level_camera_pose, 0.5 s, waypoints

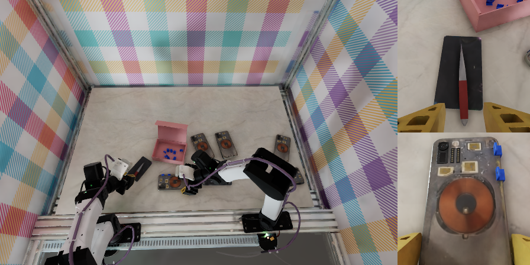R -45 952 317, -70 72 -2, -2 0 100, 72. L -280 898 326, 35 71 61, 87 -1 -49, 31. Camera 965, 2 86 52, 100 -2 0
R489738329430572498498500600072 L430725331535571561587499451031

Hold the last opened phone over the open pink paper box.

R489721328425566506509501600055 L430725331535572560587499451032
